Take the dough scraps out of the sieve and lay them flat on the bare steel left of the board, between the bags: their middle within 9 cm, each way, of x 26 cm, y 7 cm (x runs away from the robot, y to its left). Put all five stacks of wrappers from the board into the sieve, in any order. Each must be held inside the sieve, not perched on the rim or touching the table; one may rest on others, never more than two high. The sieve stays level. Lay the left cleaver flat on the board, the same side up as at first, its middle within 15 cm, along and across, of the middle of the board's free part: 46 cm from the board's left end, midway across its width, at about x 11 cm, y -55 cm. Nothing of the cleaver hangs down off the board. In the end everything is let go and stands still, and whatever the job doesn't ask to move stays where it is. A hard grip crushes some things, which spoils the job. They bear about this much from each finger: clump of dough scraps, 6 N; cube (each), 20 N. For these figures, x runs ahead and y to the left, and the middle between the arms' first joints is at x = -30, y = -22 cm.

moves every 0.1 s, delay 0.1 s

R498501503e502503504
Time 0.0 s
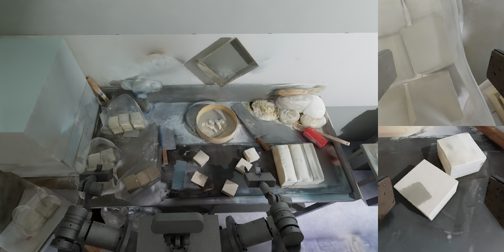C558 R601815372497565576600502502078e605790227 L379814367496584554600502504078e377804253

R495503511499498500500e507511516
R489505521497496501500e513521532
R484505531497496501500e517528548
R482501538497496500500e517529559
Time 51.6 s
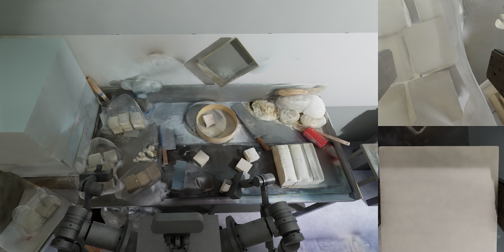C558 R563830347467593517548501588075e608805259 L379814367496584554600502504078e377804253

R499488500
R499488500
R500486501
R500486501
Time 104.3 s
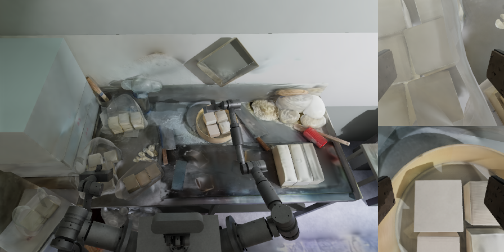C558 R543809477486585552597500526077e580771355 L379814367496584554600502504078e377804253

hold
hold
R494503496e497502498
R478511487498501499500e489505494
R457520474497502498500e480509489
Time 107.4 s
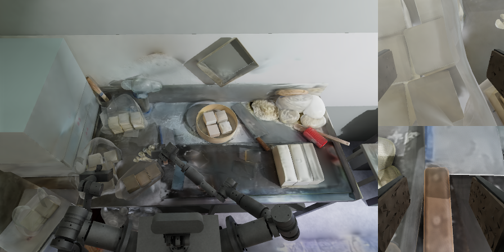C558 R464834409493585552599500514050e547785323 L379814367496584554600502504078e377804253

R499505500
R499505500
R500504500
R500504500
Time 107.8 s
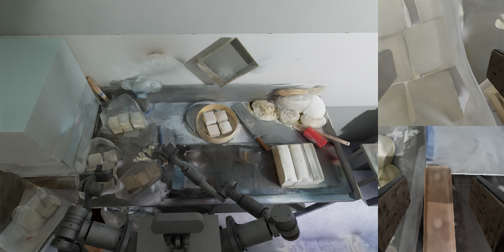C558 R464836409492585552599500515050e547785323 L379814367496584554600502504078e377804253

R499504500500499500500
R499504500e504500505
R500504500e504500505
R500504500
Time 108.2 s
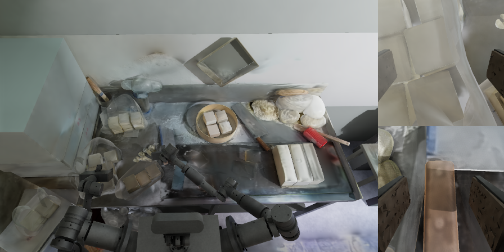C558 R464838409492585551599500515050e548785324 L379814367496584554600502504078e377804253

R499503500
R500504500500499500500
R500504500
R499503500
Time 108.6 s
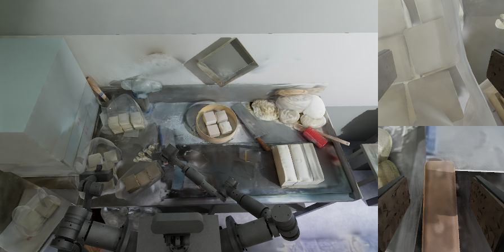C558 R463839409491585552599500516050e548785324 L379814367496584554600502504078e377804253

hold
hold
hold
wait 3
R500500500500500500491
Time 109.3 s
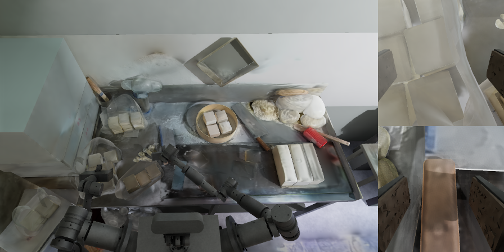C558 R463840409492585552599500516050e548785324 L379814367496584554600502504078e377804253

R500500500500500500491
R500500500500500500482
R500500500500500500482
R500500500500500500482
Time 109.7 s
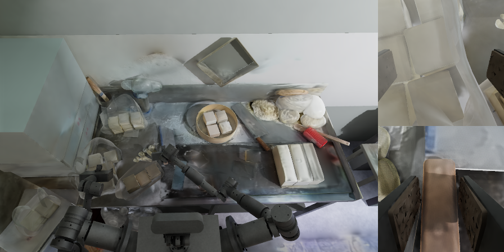C558 R463840409492585552599500516027e548785324 L379814367496584554600502504078e377804253

R500500500500500500483
R500500500500500500483
R500500500500500500491
R500500500500500500491
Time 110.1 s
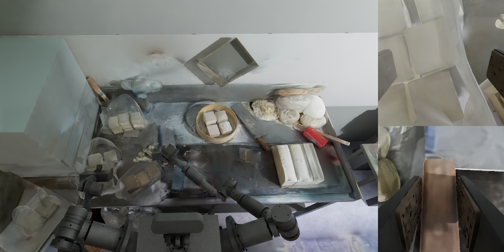C558 R463840409492585552599500516027e548785324 L379814367496584554600502504078e377804253

R500500500500500500491
hold
hold
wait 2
R498477501e496495502
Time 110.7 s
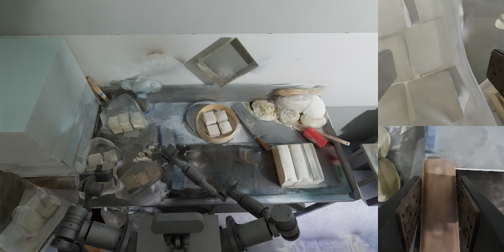C558 R463840409492585552599500516027e547784325 L379814367496584554600502504078e377804253

R497428503e487484508
R499396502e481476511
R501415499e484480508
R500464498e493491503
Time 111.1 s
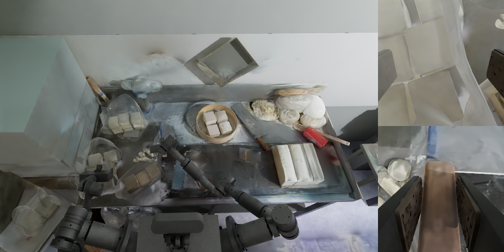C558 R464806410491585552599500516027e543779327 L379814367496584554600502504078e377804253

R500493499
hold
hold
hold
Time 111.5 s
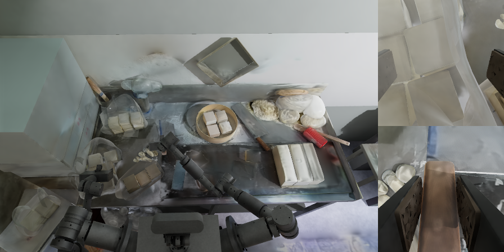C558 R464806409492586551599500515027e542778327 L379814367496584554600502504078e377804253

hold
R506501501500502500490e502502500
R522506500499508499490e506507498
R544512498499517498490e512513496
R564516494499525498490e518520494
R578518489499531498490e523523491
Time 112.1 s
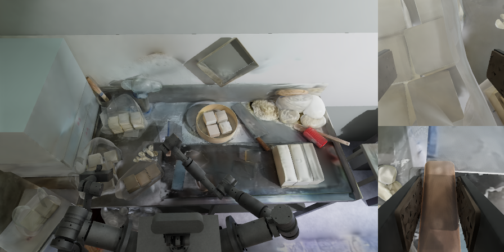C558 R481810407506586550600498492027e547783325 L379814367496584554600502504078e377804253

R586520481499535498490e526525488
R589518471501538498490e528526484
R590515464504543499490e529526481
R583512459504538497490e529524480
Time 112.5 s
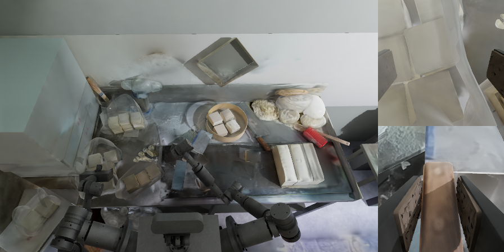C558 R519817397535585540580495440027e557793320 L379814367496584554600502504078e377804253

R571510457504533497490e526520480
R557506459505528497490e522516481
R542505467504521498490e517512485
R523504479501512499490e510507491
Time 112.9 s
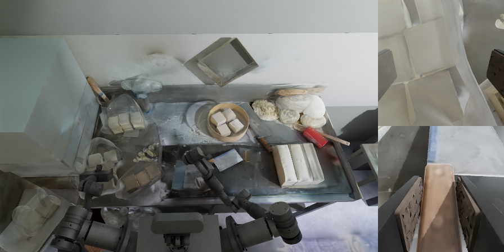C558 R543819381552581528549499413027e566800313 L379814367496584554600502504078e377804253

R509502492500505499490e503502497
R502500498
hold
hold
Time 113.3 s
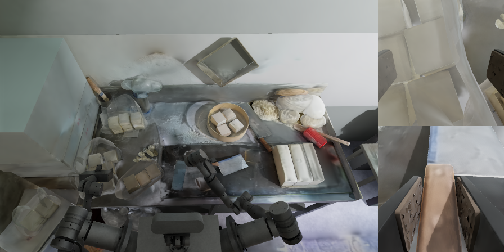C558 R545819379554580526545499411026e568801311 L379814367496584554600502504078e377804253

hold
R500506500
R500512500
R500514500
R500514500
R500514499
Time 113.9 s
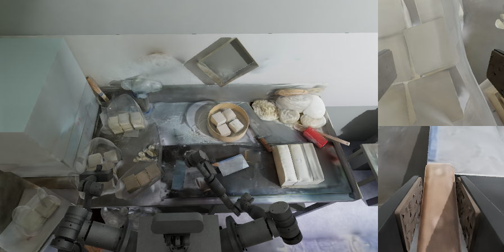C558 R546824379554580526544500410027e569802310 L379814367496584554600502504078e377804253

R500513499e508502500
R500512499e508502502
R500507500
R500506500
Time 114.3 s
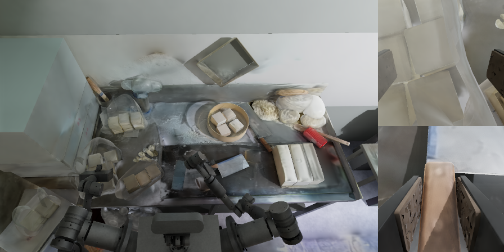C558 R545828379554580526544500410027e571803309 L379814367496584554600502504078e377804253

R500508500
R500508500
R500507499
R500507499
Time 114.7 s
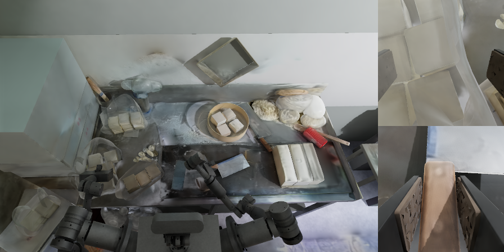C558 R545832379554580526544500410027e572803308 L379814367496584554600502504078e377804253

R500506500
R499506500e505500503
R499505500e506500504
R500504500
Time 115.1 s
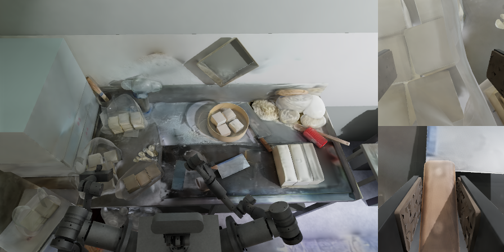C558 R545834379554580526544500410027e572804308 L379814367496584554600502504078e377804253

R500504500
R500505499
R500504500
R500504500
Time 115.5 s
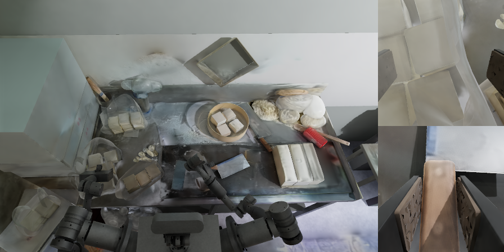C558 R545836379554580526544500410027e573804308 L379814367496584554600502504078e377804253

R500504499
R500504500
R500504500
R500504499
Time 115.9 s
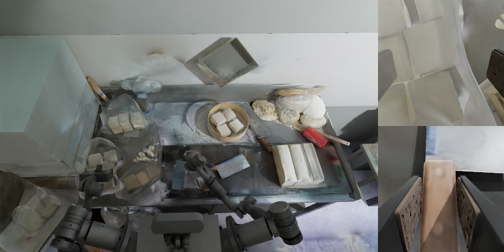C558 R545837379554580526544499410027e573804307 L379814367496584554600502504078e377804253

R500504499
R499503500e504500503
Re504500504
hold
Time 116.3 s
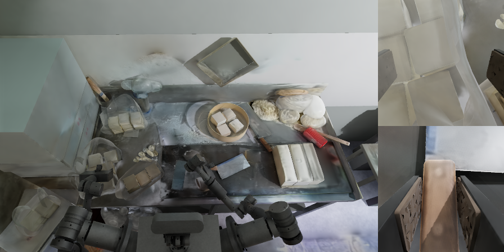C558 R545839379554580526544499410027e574804307 L379814367496584554600502504078e377804253

hold
hold
hold
R500500500500500500529
R500500500500500500529
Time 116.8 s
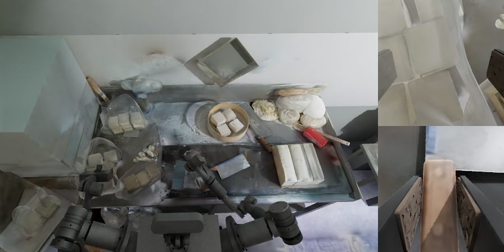C558 R545839379554580526544499410041e574804308 L379814367496584554600502504078e377804253

R500500500500500500514
hold
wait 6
R500484502e496498504
R499448504500499500500e487492513
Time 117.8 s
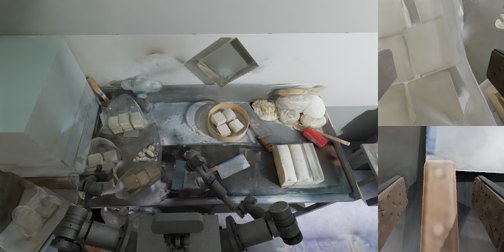C558 R545837379554580526545499410055e573803309 L379814367496584554600502504078e377804253

R499426501e480488518
R499441498e483489515
R499476498e492495506
R500496499
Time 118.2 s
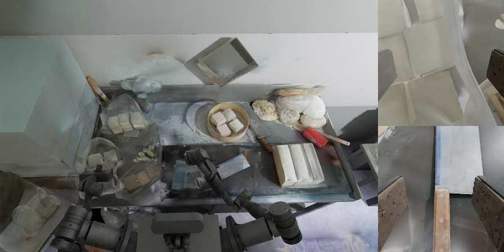C558 R545814379554580527545500411055e568800314 L379814367496584554600502504078e377804253

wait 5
R500500501e499499501
R500501505498498500500e500499503
R501503510495494500500e501498505
R502505516494491500500e503498507
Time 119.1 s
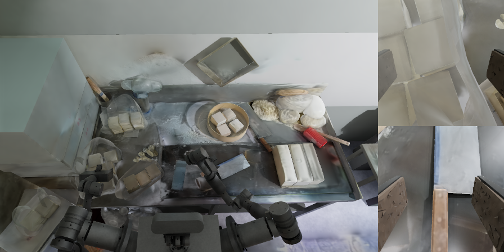C558 R545815380553581526549496413055e568800315 L379814367496584554600502504078e377804253

R502507520493489500500e504497509
R503508524491487500500e504496511
R504508527491486500500e505495513
R503508530490484500500e506494515
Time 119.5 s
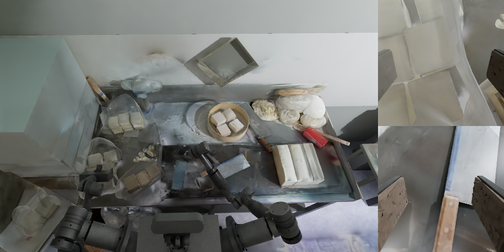C558 R546818390548584525565485426055e570798319 L379814367496584554600502504078e377804253

R504509533489481501500e506493516
R504508534490480503500e507493516
R503508535490480503500e508492517
R503507537491479504500e507491518
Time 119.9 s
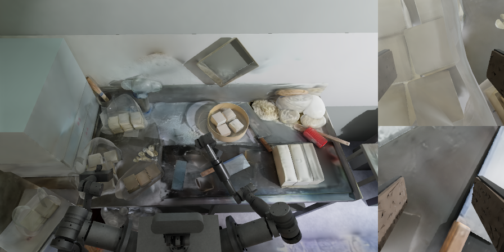C558 R547822405538589524585477453055e573795326 L379814367496584554600502504078e377804253

R502505537492478505500e508490518
R502503537493478505500e508490518
R501501537494478506500e508489518
R500499537496478507500e508489517
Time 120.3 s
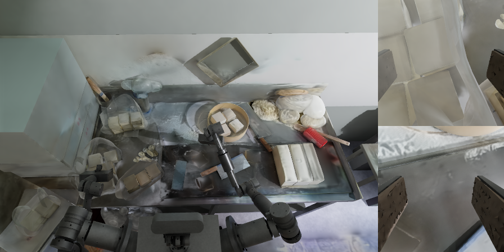C558 R548824421522595524597481488055e576791334 L379814367496584554600502504078e377804253

R500497536498479507500e509489516
R500494534499480507500e508489516
R499492533501481507500e508489515
R498491531502482507500e508489513
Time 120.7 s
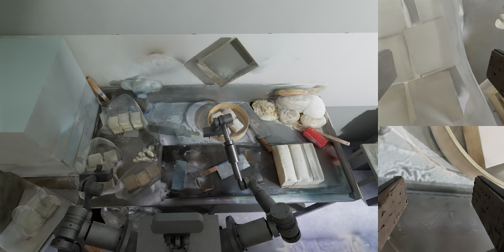C558 R547822436503596526598491520055e579786340 L379814367496584554600502504078e377804253

R498489529503484507500e507489513
R499488526504486506500e506490511
R499489523504488505500e505491510
R499489520503490505500e504492509
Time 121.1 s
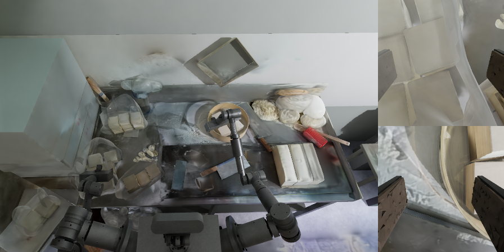C558 R546818447488595530591498542055e582782345 L379814367496584554600502504078e377804253

R499490516503492504500e503493507
R500493511503495502500e503496504
R500496506501497501500e502498502
R500498503e501499501
